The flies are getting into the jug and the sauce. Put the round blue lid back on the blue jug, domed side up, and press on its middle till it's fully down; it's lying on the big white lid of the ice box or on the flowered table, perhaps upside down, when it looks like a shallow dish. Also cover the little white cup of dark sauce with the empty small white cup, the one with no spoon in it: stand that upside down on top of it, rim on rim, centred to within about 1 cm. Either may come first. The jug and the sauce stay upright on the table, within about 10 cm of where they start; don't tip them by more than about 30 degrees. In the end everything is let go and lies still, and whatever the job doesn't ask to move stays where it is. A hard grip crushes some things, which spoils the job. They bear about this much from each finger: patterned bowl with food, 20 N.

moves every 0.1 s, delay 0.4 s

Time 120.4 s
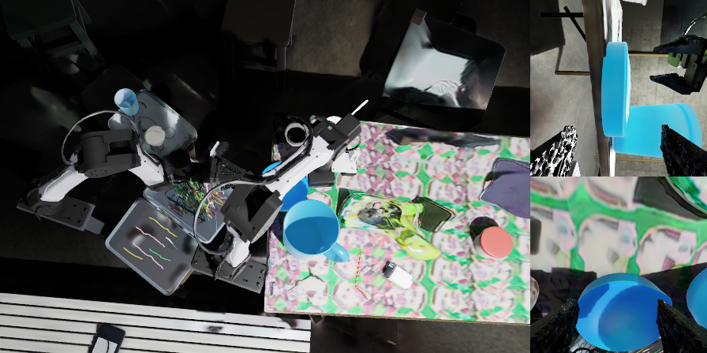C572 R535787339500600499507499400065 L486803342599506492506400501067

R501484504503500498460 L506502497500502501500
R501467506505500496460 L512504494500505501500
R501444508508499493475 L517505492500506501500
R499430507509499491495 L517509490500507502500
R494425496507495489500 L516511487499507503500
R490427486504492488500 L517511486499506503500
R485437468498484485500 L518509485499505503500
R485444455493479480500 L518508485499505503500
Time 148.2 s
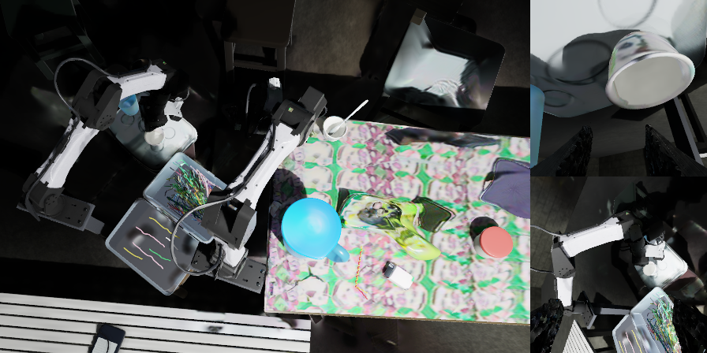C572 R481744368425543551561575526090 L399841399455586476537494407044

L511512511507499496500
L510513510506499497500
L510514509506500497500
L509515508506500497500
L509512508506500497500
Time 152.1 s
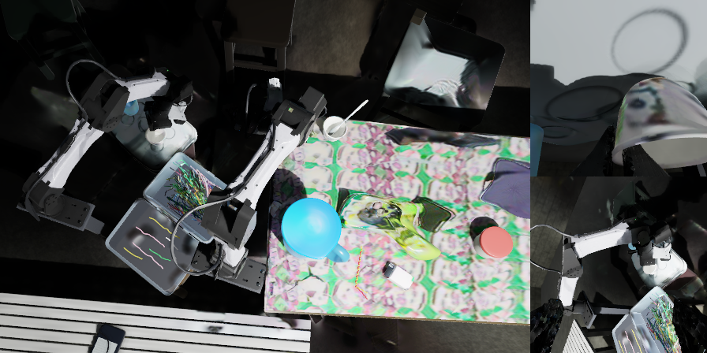C572 R481744368425543550561575525090 L401852401456588481538498407009

hold
L500481501
L500464501
L507440499501503493492
L514419497501507487492
L526415493503512476492
L539424491504517466492
L547440486503521461492
L556452490504522456492
L561457493506523454492
L563454494507523452492
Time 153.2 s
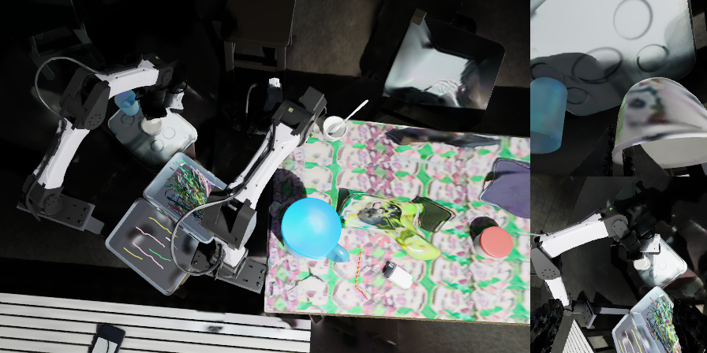C572 R481744368425543550561575525090 L404828401467594487531498405009

L566448495508524450492
L569443497509524448492
L570440496510525447492
L569438496510525447492
L567434495510525446492
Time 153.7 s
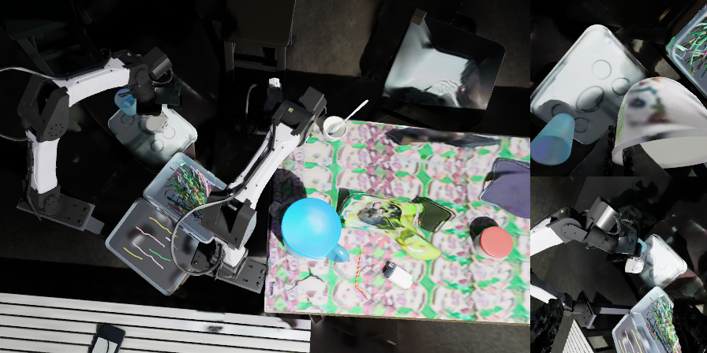C572 R481744368425543550561575525090 L417808395509599494506493400009

L566430495511525445492
L565425494511525445492
L563421493512525444492
L561417492513525443492
L558415488513526443492
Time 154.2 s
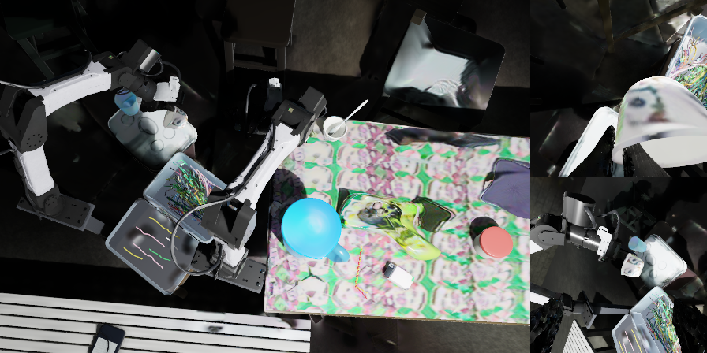C572 R481744368425543550561575525090 L436791391555583490480502402009

L555415485513526444492
L552420483512526446492
L542436484510524454492
L533448486509521461492
L519457489508516471492
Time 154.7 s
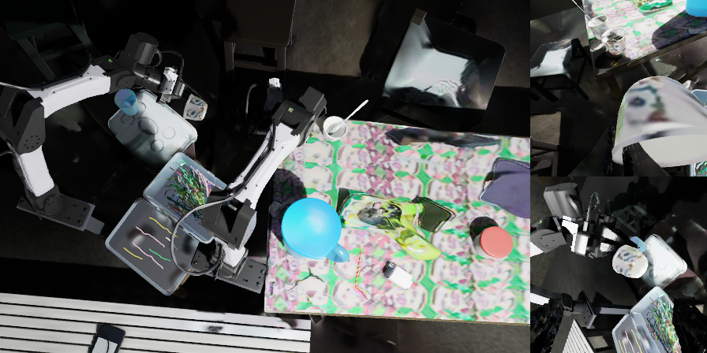C572 R481744368425543550561575525090 L456770389588543480466527410009

L509460491509512478492
L501465492510508484492
L501473494509506487492
L500481495508505490492
L501483496507505491492
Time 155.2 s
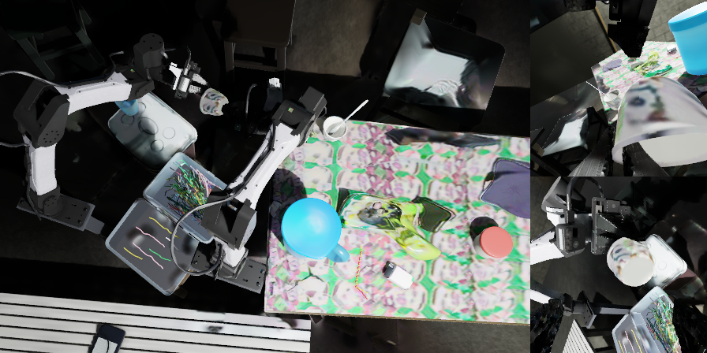C572 R481744368425543550561575525090 L470756386593507464465543417009

L501486497507504492492
L501491498505502494492
L501496499504501496492
L501499500503500498492
hold
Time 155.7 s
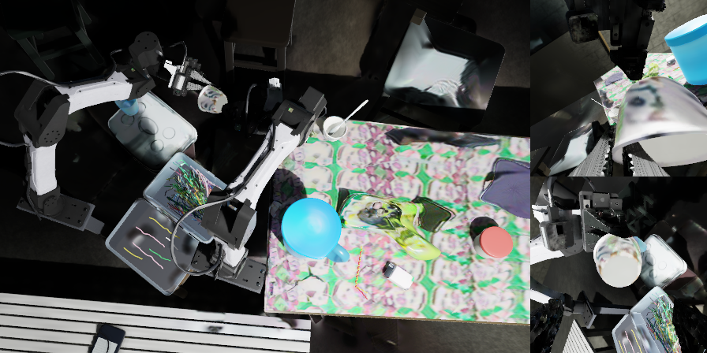C572 R481744368425543550561575525090 L470750385591500460465549420009

hold
hold
hold
R489504508501499502500
R479508515502498504500
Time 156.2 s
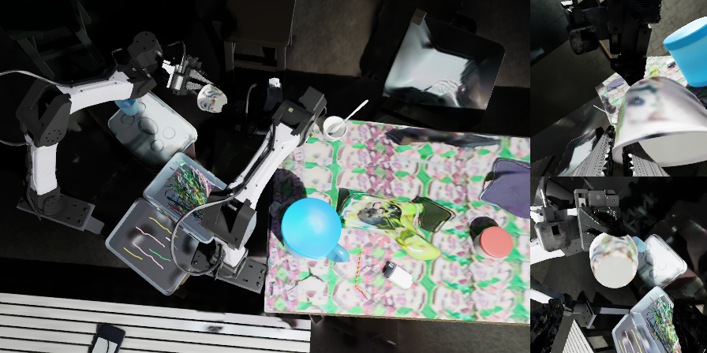C572 R481744368425543550561575525090 L470749384591498458465553423009

R480507515502498504500
R480505517502499505500
R484501518503500505500
R483501517502500505500
R483499516502499505500
R489497512502500505500
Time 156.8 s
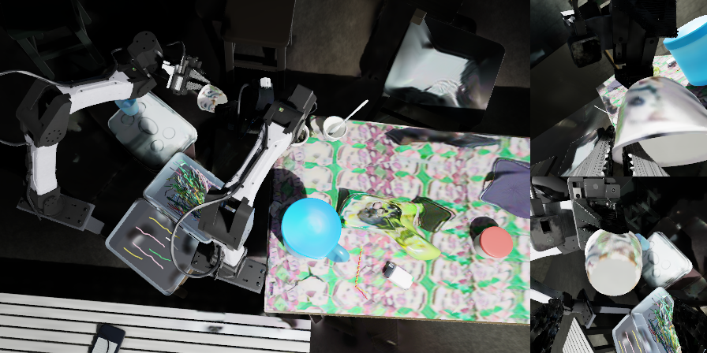C572 R476748370424543548560575527090 L470748384591498458465555424009

R491496510502501504500
R491496508502501504500
R489496508501500503500
R489497508501500503500
R490498508
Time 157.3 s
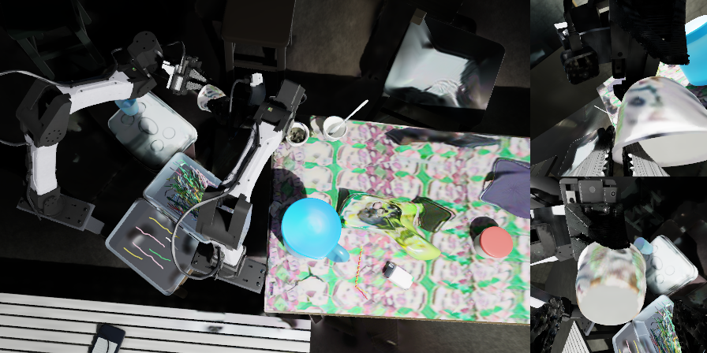C572 R471751374422541548558576529090 L470748384591498458466555424009

R491499508
R493498507
R495497505
R497497504
R497497503
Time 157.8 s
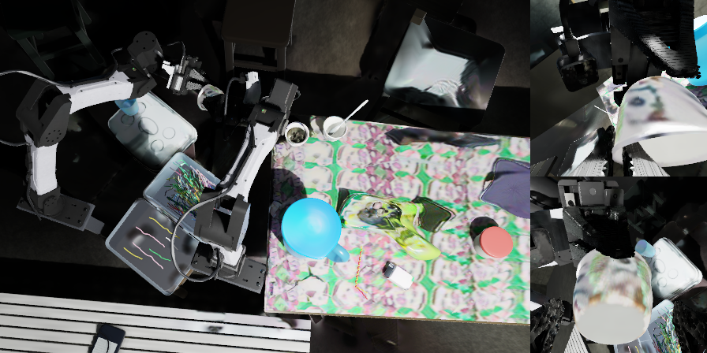C572 R468752376422539548557577529090 L470748384591498458465555424009

R497497502
R497497502
R498497501
R499498501
hold
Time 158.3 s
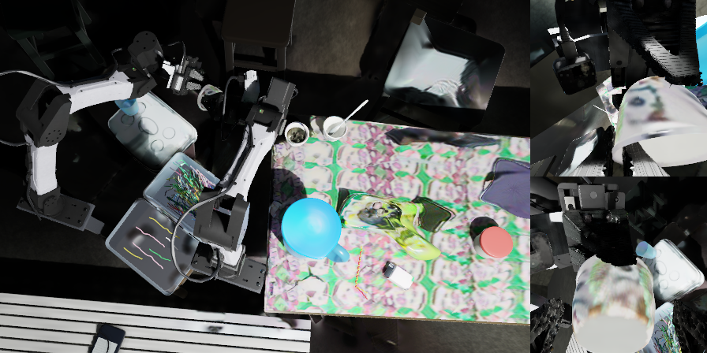C572 R467752377422539549556577529090 L470749384591498458465554423009

hold
hold
R499499500501499500460
R499499500501499500460
R499499500501500500473
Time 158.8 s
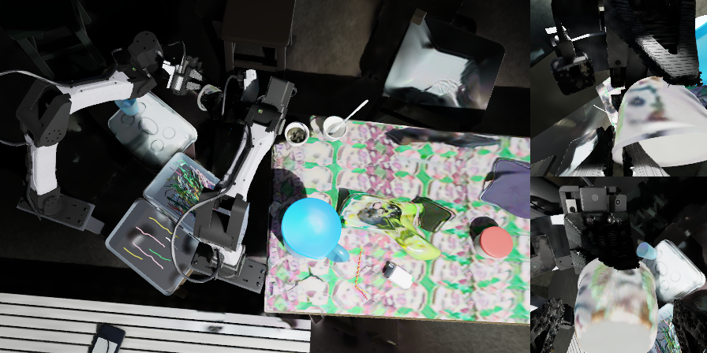C572 R467751378422538549556578529090 L470749384591498458465554423009

R499499500500500501485
R499499500500500500485
R499499500500500500485
hold
hold
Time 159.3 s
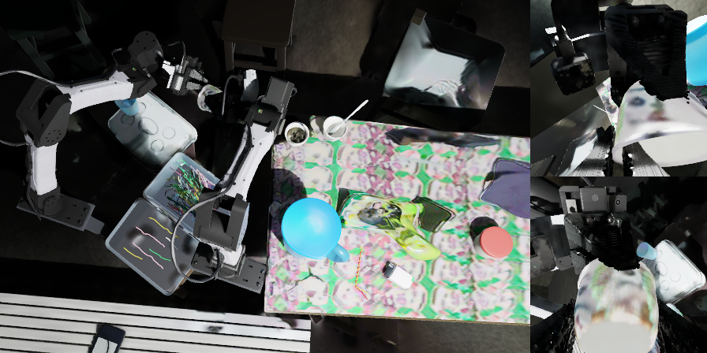C572 R467751378422538549556578529060 L470749384591498458465554423009

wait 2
L500499500500500500532
L500499500500500500532
L500500500500500500523
R503500500
R503500500
R503500500
R503500500
R502501500
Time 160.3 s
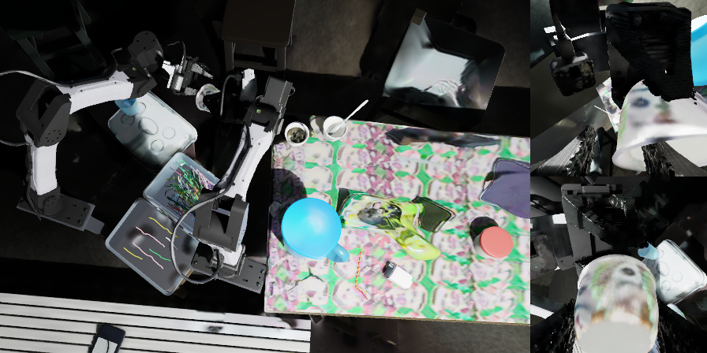C572 R466751378421538549556578529060 L470748384591498458465554424039

L482501508
L464501516
R518498493497502498490 L453502519
R535495486494505496490 L443500521
R550503486485513488490 L458491509502502497500
R554518488476519482490 L474485496503504496500
R552536489466523479490 L486485489503505496500
R554543489461527477490 L490487486503505497500
R559545490458530477490 L491489487502504498500
R565546490457533476490 L491491488502504499500
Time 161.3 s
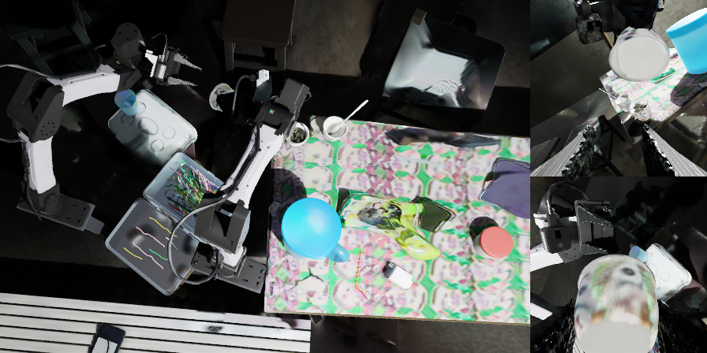C572 R477747376429544555563575522060 L457753395593499462468551420039

R567546488457534475490 L493491491502503499500
R568546484457534474490 L496494495
R565545482457533475490 L498499499
R563545480457532476490 L499503501
R547546480459524483490 L500504502
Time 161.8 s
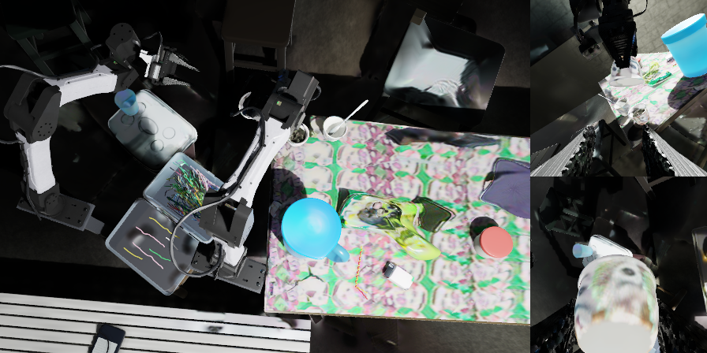C572 R495756375462578549580554475060 L455750393591498459466553422039

R531547479461516490490 L500503502
R516535479470509495490 L500503501
R507522479478505497490 L501503501
R503511481485503497490 L501502501
R503506485488502496490 L501502501
